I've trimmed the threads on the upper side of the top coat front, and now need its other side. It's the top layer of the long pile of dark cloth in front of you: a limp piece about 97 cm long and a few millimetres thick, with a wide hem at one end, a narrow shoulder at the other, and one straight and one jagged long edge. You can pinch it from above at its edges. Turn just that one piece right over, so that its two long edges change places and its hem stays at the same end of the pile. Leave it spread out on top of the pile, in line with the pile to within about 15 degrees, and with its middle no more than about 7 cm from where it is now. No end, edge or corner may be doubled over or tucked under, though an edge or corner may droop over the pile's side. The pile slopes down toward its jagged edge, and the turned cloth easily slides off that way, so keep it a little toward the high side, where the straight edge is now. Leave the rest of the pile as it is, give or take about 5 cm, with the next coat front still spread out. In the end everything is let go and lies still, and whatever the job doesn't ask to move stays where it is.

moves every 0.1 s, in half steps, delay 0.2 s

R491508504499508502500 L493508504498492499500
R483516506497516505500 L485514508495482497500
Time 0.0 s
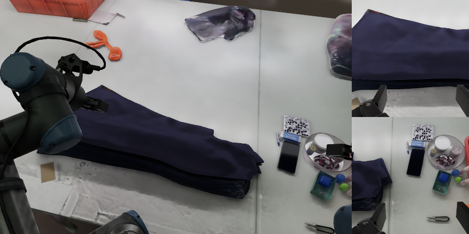C552 R613645333510587547597501477087 L436646377509588547597503475087

R477520508496522507500 L481518509493478496500
R479520507495518505493 L481518509493482496493
R477520508495514505493 L480520509495488497493
R478522510497510503493 L478520511496488499493
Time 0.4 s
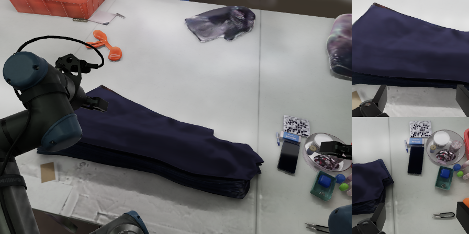C552 R610647334512588545595503468087 L433648378506589545599501484087

R478524510497512503500 L478522511496488499500
R478524510497512503500 L480522511495488497500
R479520507497510503500 L483518508497490497500
R479520507497508503500 L481518509497490497500
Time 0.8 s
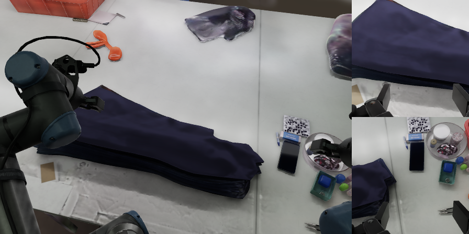C552 R606651335513590542592505461081 L430652380504590543600499492080

R479520507497510503500 L481518509498490499500
R477522508497512503500 L480522509495488497500
R477522508499512502500 L480522509495488497500
R477524508499510502500 L478522510495488497500
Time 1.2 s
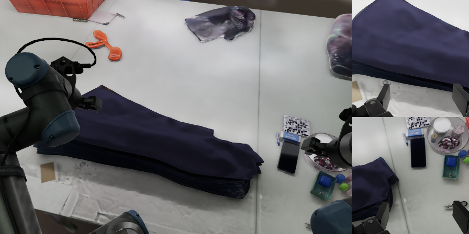C552 R602654337514591540589506455081 L427655381503591542600497498080

R481520507499510502500 L481518509498490499500
R480518509497510503493 L481518509498490499492
R480520509497510503493 L481520509496490499492
R478522510497510503493 L480522509495488497493
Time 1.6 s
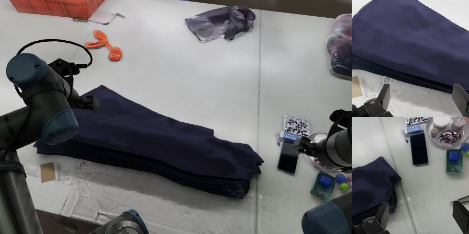C552 R599658338515591538586507449081 L423658383501592540600496505080

R477522508497512505500 L480522511495488497500
R476522510497512505500 L480522511497488497500
R479520507497510503500 L481518509496490499500
R479520507499508502500 L483518506496490499500
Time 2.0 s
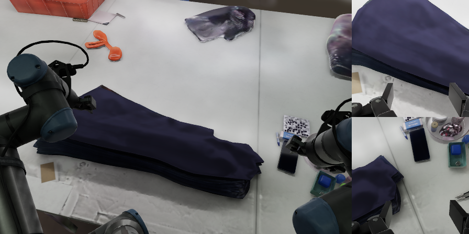C552 R595662340515592535582508443074 L420662384500593538599495513073

R481520507499510502500 L481518509496490499500
R477524508497512503500 L480520511497488497500
R478522510497512503500 L480522509497488497500
R477524508497512503500 L480522509495488497500
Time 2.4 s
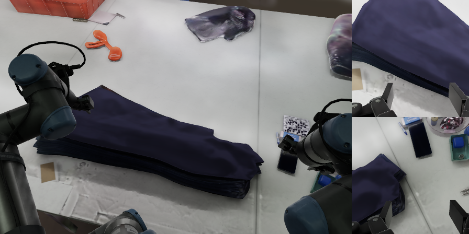C552 R591665341515593533577509437074 L417665386499594535598494519073

R481520507499510502500 L483518508496490499500
R479520507499510502492 L483518508496490499493
R480520509499510502492 L483518508498490499493
R478522510497510505492 L480524509497488497493
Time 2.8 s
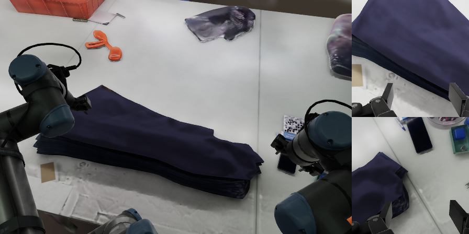C552 R587669342516594530573509432074 L413669387498594533596493526073

R477524508497510505500 L480524509497488497500
R477524508497512505500 L480522509495488497500
R481520507497510503500 L483518508496490499500
R481520507497510503500 L483518508496488499500
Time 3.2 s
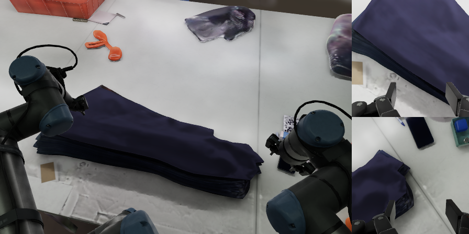C552 R583673344515595528568510427066 L410673389497595531594492533066

R479520507497510503500 L481518509498488499500
R476522510499512504500 L481522509497488497500
R476524510499512504500 L481522509495488497500
R475524508499510504500 L481522509495488497500
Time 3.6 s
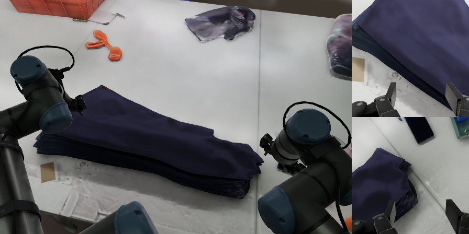C552 R579677345515596525562510422066 L407676390496596529591492540066

R481520507497508503500 L483518508496490499500
R481520507497508503493 L483518508498492499492
R481520507497510503493 L483520508498490499492
R477520508499512504493 L481522509497488497493
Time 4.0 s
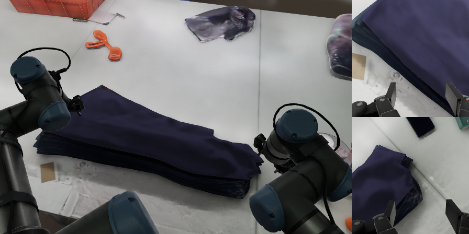C552 R576681346515596522557510418066 L404679392495596526588492546066

R477524508497512503500 L481524509495488497500
R477526508497512503500 L480524509495488497500
R479520507497510503500 L483518508498490499500
R479518507499510504500 L483518508498490499500
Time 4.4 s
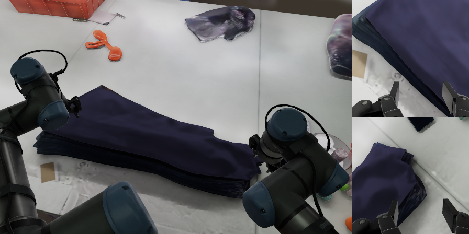C552 R572685348514597520551510414058 L401683393495597523585492553058

R479520507499510504500 L483520508496490499500
R477524508499512504500 L481524509495488497500
R479524507497512503500 L481522509495488497500
R479526507497512503500 L481522509497488497500
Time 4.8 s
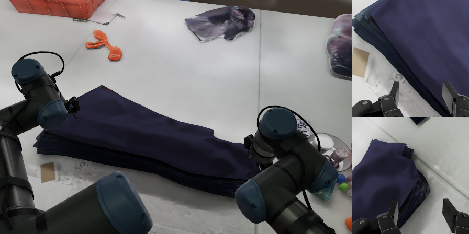C552 R568688349513598518544510411058 L398687395495598521581492558058

R481520507497508503500 L483518508498490499500
R480520509499508504493 L483518508498490499493
R481522507497510503493 L483522508496488499493
R479526507497512505493 L481524509496488499493
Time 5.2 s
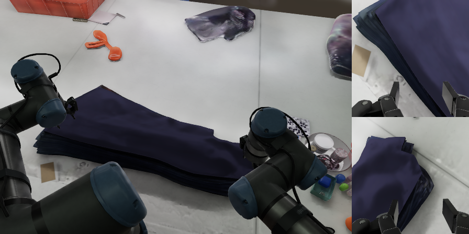C552 R565693350513598515538509408058 L395691396495598519577492564058

R479526507497512503500 L481522509496488499500
R477524508499510504500 L483522508497488497500
R483522506499510502500 L485518508497490497500
R483522504499510504500 L485520508498490499500
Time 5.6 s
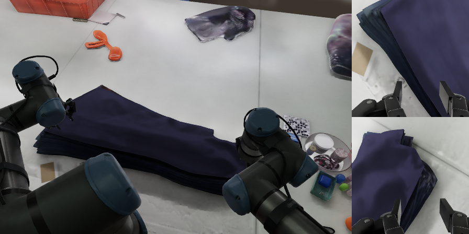C552 R561697352511599513531508405052 L392695397495599516572493569051

R483524506497510503500 L485522508496490499500
R481528507497510503500 L483524508496488499500
R481528507497512503500 L483524508495488497500
R479526507499512504500 L483524508497488497500
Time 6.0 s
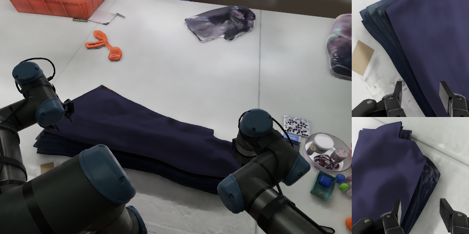C552 R558701353510599510525508403052 L389699399495599513567493574051

R483522504497510505500 L485520506498490499500
R484524504497510503492 L487522507498490499492
R485524506497512503492 L487524505496488499492
R483526508499512504493 L485526508495486497493
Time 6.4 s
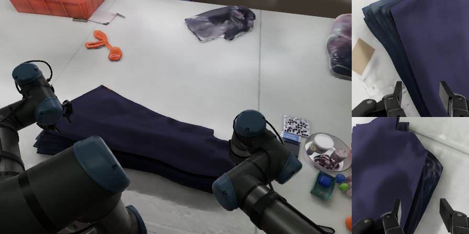C552 R555706354508599508518507402052 L387703400496599511561494579051

R481528507497512505500 L485524506495486497500
R483530504497512505500 L485526508495486497500
R485530506497514503500 L487528505495486497500
R487526505497514505500 L487526507495486497500
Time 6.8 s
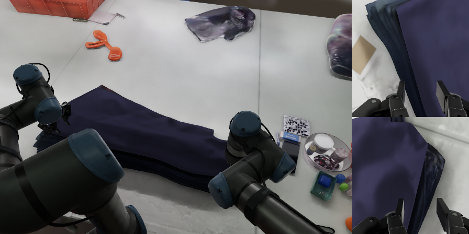C552 R552711355507600506510505401044 L384707401497600508555495584043

R489528505497514505500 L487524505497486497500
R488526503497514505500 L489522505498488499500
R491524504497512503500 L491522504498488499500
R494516501499508502500 L496516501496492499500
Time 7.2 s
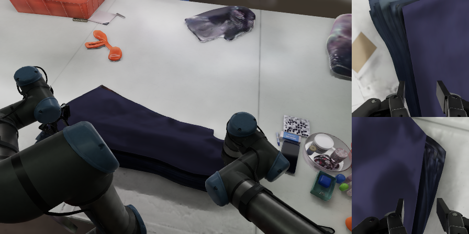C552 R549715356504600504501504400044 L382712402498600505547497588043

R497514503499506502492 L497514503496492499492
R496514501499508502492 L497512503498492499492
R494516501497510503492 L497516503497490497492
R494514501499510502500 L497514503497492497500
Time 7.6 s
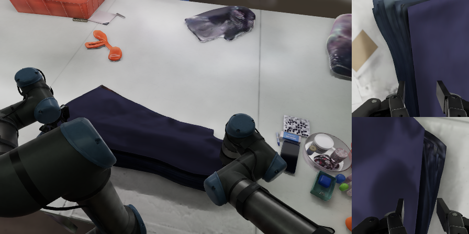C552 R548719356503600502496503400040 L381714402498600503542498591040

R496514501499508502500 L496514501496492499500
R498514500499508502500 L496512501498492499500
R498514500499506502500 L496512501498492499500
R498512500499506502500 L499510502500494498500
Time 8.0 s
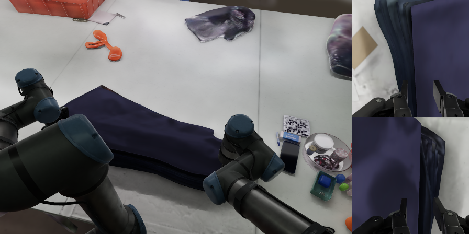C552 R547721357501600501490501400036 L381717402499600501537499593035

R498508500 L498508500
R500508500 L498506500
R500508500 L498508500
R500508500 L500508500
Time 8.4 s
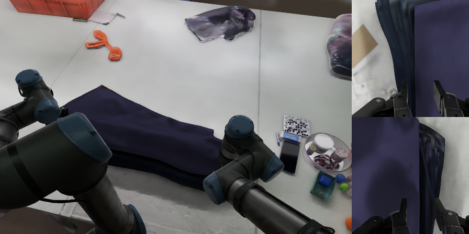C552 R547723357500600500487500401036 L380718403500600501534499594035

R500508500 L500508500
R500508500 L500508500
R500508500 L498508500
R500506500 L500508500
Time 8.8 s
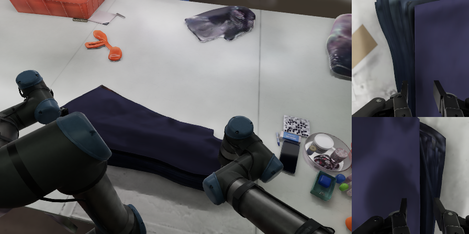C552 R547724357500600500487500401036 L380719403500600501534499594035

R500506500 L500508500
R500506500 L500508500
R500508500 L500508500
R500508500 L500508500
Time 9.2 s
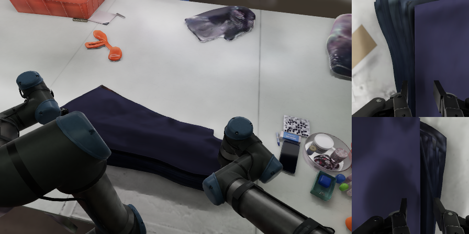C552 R547725357500600500487500401036 L380720403500600501534499594035

R500508500 L500508500
R500506500 L500506500
R500506500 L500506500
R500504498 L500504500
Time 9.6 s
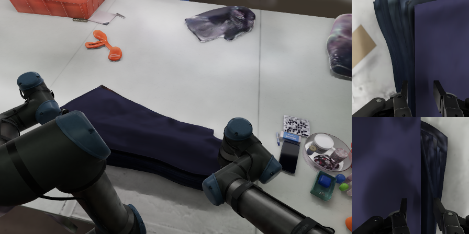C552 R547726357500600500487500401036 L380721403500600501534499594035

L500504500
hold
hold
hold
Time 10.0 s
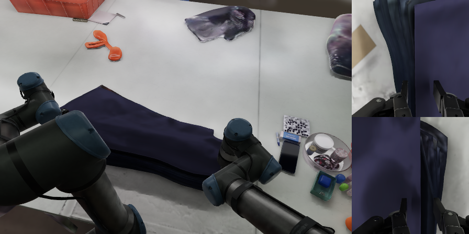C552 R547727357500600500487500401036 L380722403500600500534499594035

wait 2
R498504500 L498506499
R497508503 L496510499
R497512503 L496512499
R496512501 L496510501498498500500
R496510501 L496508499
R496508501 L496508499
R498508500 L498506500
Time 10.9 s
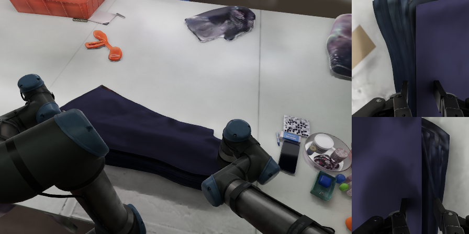C552 R546728357500600500487500401036 L379724403500600500533500594035

R498508500 L498506500
R500508500 L498506500
R500508500 L498506499
R500508500 L500508498
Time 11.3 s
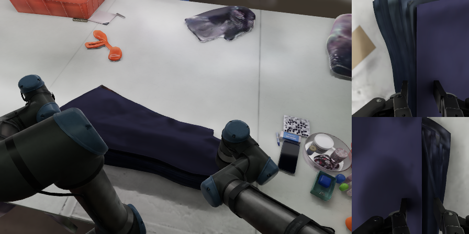C552 R545729357500600501487501401036 L379725403500600500533500594035

R500508500 L500506498
R502506500 L500508498
R501506498 L500508498
R501508498 L500508498
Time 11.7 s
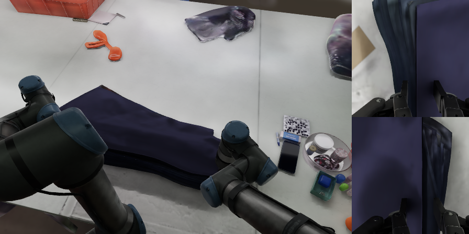C552 R545730358500600501487501401036 L379726403500600500533500594036

R501510498 L500508498
R502510500 L500510498
R502510500 L501510498
R501508498 L501510498
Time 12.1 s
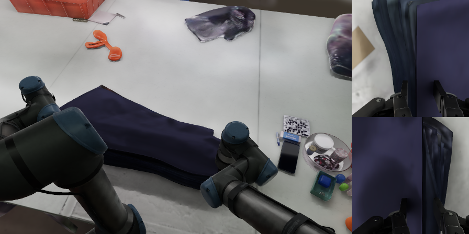C552 R545731358500600501487501401036 L379726403500600500533500594036

R501506498 L501510498
R503506497 L501508498
R500500500 L500500500
L500500500500500500500
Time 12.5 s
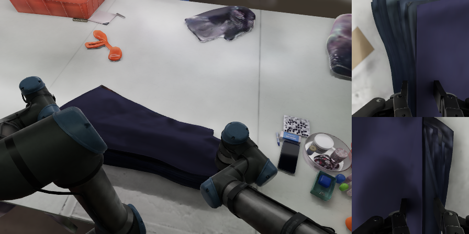C552 R545731358500600501487501401036 L379727403500600500533500594036

R500498500 L501492498
R502498500 L505484495
R502496500 L507484494
R502496500 L503488497
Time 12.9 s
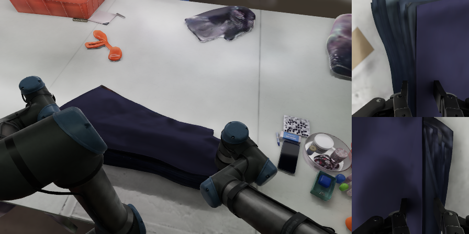C552 R545731358500600501487501401036 L379726403500600501533500594036

L500494500
L500496500
hold
hold
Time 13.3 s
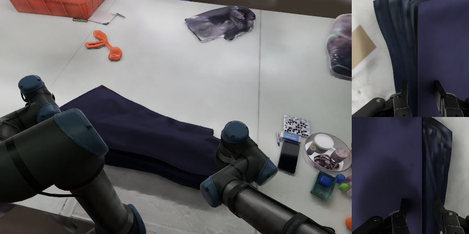C552 R545731358500600500487500401036 L379725403500600500533500595036

R502488500 L499488502
R504476499 L499482502
R504478499 L499484502
R502490501 L500492500
hold
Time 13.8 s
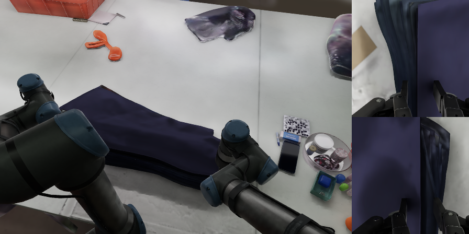C552 R545728357500600500487500401036 L379723403500600500533500595036

hold
R502500501500500500464 L499500502500502500464
R502500501500500500464 L499500502500502500464
R500500502500500500464 L500500500500500500465
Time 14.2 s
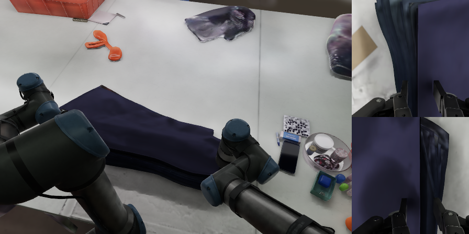C552 R545728357500600500487500401036 L379722403500600500533500594035

R500500500500500500479 L502502500500500500481
R500500500500500500492 L500502500500500500491
R500498500500500500492 L500500500500500500491
R500498500500500500492 L500500500500500500491
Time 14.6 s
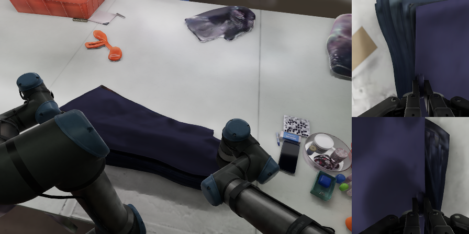C552 R546728357500600500487500401009 L379722403500600500533500594009

hold
hold
hold
hold
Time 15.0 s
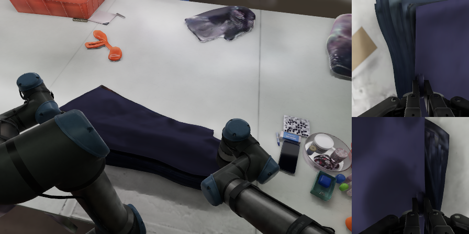C552 R546728357500600500487500401009 L379722403499600500533500594009

hold
hold
hold
hold
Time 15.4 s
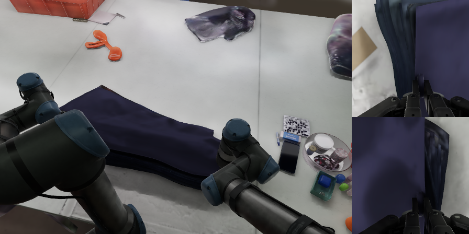C552 R546728357500600500487500401009 L379722403499600500533500594009

hold
R501492506 L503492503
R502484510 L504484507500500498491
R506470517 L506468515
R508462523 L507458519
R508458525 L509456520
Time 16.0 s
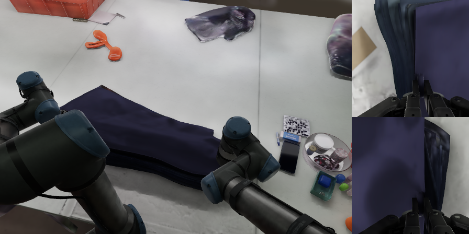C552 R546726358500600500487500401009 L379720404500600500533500594009

R508462523 L508460517
R504468517 L508468515
R504474516 L505472511
R502486508 L504482507
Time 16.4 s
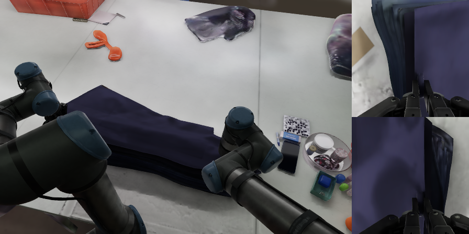C552 R547719362500600500487500401009 L380713407500600500533500594009

R501494504 L502492501
hold
hold
hold
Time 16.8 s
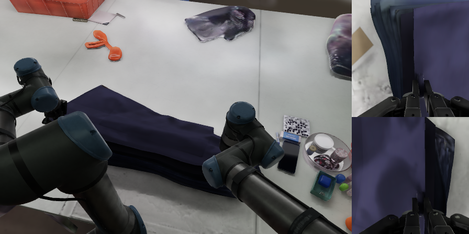C552 R548716364500600500487500401009 L381711408500600500533500594009

hold
hold
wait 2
R500482498496500501492 L500482500496500501490
R500464498494500501492 L500464500493500504490
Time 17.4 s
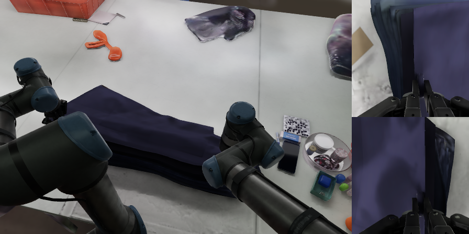C552 R548716364500600500487500401009 L381711408500600500533500594009

R499440496489500505492 L498440500491500504490
R498432492487500505492 L498430499489500505490
R495412489483502506492 L497410495487500505490
R494402483483502506492 L496400493485500506490
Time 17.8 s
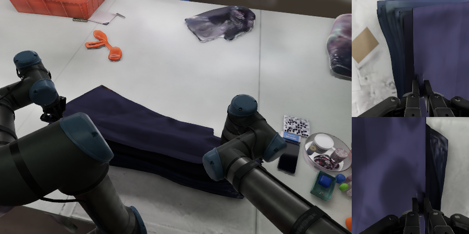C552 R548709363498600495487495401009 L381704408499600496533505594010

R493386479479502507492 L494386491483500506490
R494382475477502508492 L493380489481500507490
R491380471477502508492 L492378485481500509490
R490384465477504508492 L489382482481498509490
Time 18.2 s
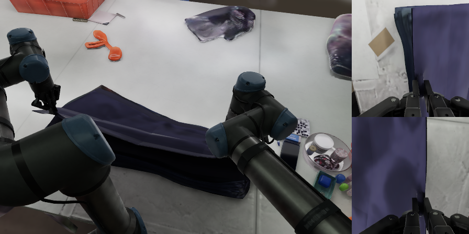C552 R546690360494598483487483402009 L381685406495599486533515593010

R488390458477504506492 L488384476483498506490
R487392456477504506492 L486390475483500506490
R486402452479502505492 L487396470485500506491
R484408452479502505492 L485404471485500506491
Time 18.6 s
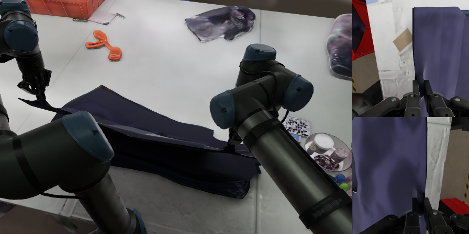C552 R544668353489595469486468406009 L379663402491596474532527591009

R484422452481502505492 L484416467487500505491
R482430453483502504492 L481424465487500505491
R482442453484502504492 L481436463489500505491
R482448453484502504492 L481442463491498504491
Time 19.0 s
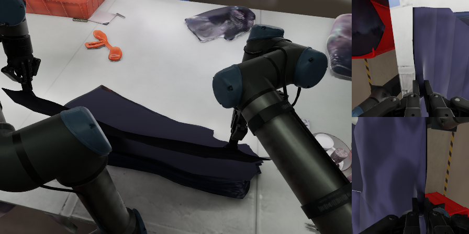C552 R541652345485589458486456411009 L377645396488593466531536588009

R485458456488502503492 L484456467493500504491
R486464458490502502492 L484460469494500501491
R489474464494502499492 L486472475494500501491
R489478470496502499492 L487476479
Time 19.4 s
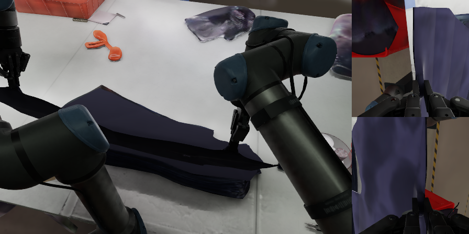C552 R538642336482585451486448416009 L375635390486591460530542586009

R494488483 L491490490
R498494492 L495494495
hold
hold
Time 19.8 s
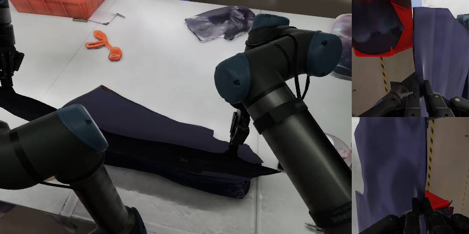C552 R536639332482584449485446417009 L373631386486590458530544585009

hold
hold
hold
hold
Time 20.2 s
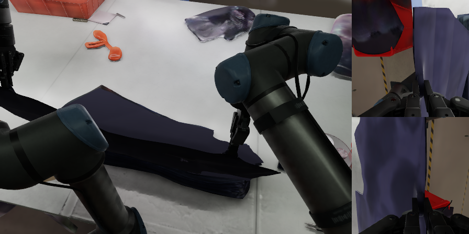C552 R536639332482584449485446417009 L373631386486590458530544585009

hold
hold
hold
R502508508498502500492 L503508512
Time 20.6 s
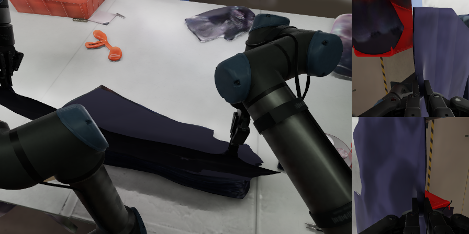C552 R536639332482584449485446417009 L373631386486590458530544585009

R506514515 L505514521
R508518523496502499492 L509520529
R506514517 L507518521
R507514519 L508518523
